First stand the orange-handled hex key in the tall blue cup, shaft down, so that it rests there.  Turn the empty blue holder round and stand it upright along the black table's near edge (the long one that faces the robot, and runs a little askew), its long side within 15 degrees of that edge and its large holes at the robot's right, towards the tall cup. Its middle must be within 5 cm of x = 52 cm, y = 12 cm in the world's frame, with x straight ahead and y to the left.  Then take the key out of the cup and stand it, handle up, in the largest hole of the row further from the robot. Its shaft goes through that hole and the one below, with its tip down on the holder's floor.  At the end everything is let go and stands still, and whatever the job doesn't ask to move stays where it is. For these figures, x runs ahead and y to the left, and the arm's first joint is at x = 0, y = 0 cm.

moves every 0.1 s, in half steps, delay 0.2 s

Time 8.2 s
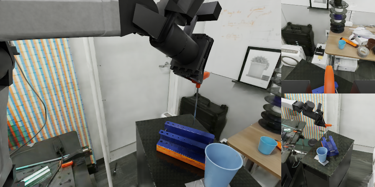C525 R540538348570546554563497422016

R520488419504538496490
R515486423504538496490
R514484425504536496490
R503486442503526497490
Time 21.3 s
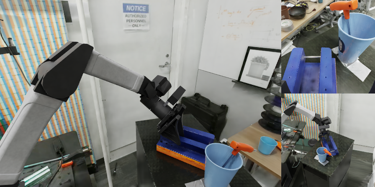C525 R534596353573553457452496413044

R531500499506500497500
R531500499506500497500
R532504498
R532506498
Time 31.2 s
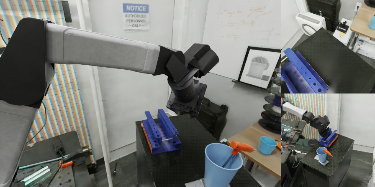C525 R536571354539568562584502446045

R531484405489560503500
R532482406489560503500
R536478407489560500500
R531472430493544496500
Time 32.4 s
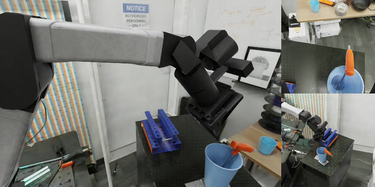C525 R545567331562575522537496407045

R519514460496522501500
R519514460496520501500
R518514461496520504500
R516516466496516504500
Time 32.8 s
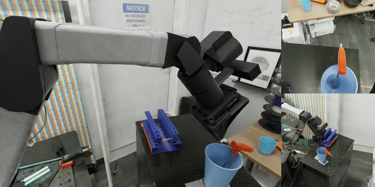C525 R547567328563576516530495405045

R514516471497512503500
R511516477497508503500
R509514479499506501500
R509514479499506501500
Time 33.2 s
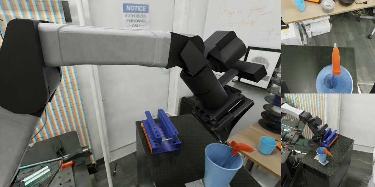C525 R548567326563577512525495403045

R508516480499506501500
R508516483
R505512491
R503508497
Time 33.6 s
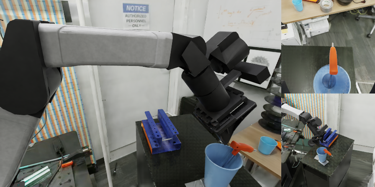C525 R549568324563577511523494403045

hold
hold
hold
hold
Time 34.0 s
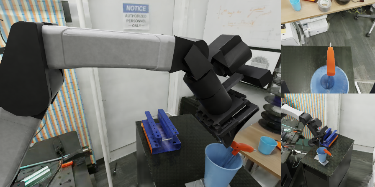C525 R549569323563577510522494403045

R510508501
R521516504
R538526506503502503500
R545524508
R541518506
R526506505
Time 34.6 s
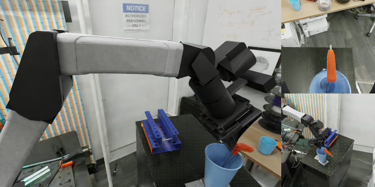C525 R553573324562578510522494403045

R520500505504500499500
R520498505
R520500505504500501500
R517506505
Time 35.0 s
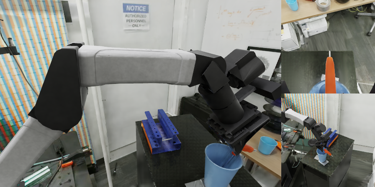C525 R558576325562578509521495402045

R516506507
R514504505
R513502507
R511500505506498500500
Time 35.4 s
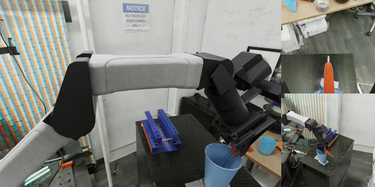C525 R562578325562578509520495402045

R506498506
R501496504
R500496506
R499494507
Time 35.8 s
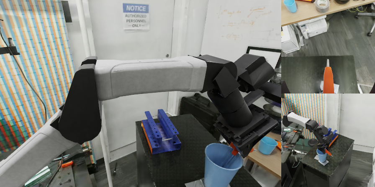C525 R563579325562578509520496402045

R500496506
hold
hold
hold
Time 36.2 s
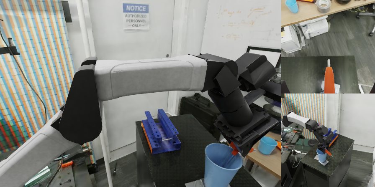C525 R563578325562578511520497402045

hold
R499502499499500501460
R499500499499500501460
R501500499499500499470
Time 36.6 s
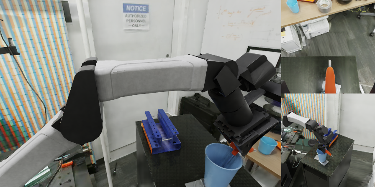C525 R563578326561578511521498402038

R501500499499500499486
R501500499499500499486
R500500500499500499486
R493484499501500490490
R486470497504500482490
R472442495506500470490
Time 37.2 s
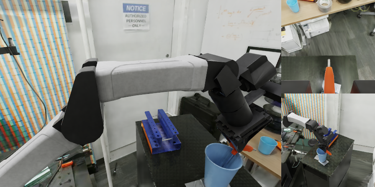C525 R563578326561578511521498402016

R459414491508500463490
R445376488511496460490
R443344490510494457490
R447324491511490460490
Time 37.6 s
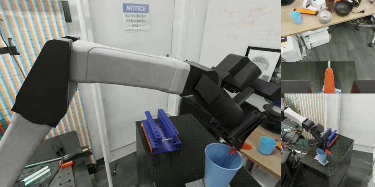C525 R561575325573567514521498402016

R449322492509486464490
R449332495506480467490
R448342497505478469490
R444380521504468476490
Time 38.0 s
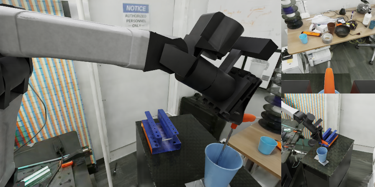C525 R555551323584550520523500403016

R441412544503456483490
R443456568501448490490
R445488580497442494490
R445508589497440497490
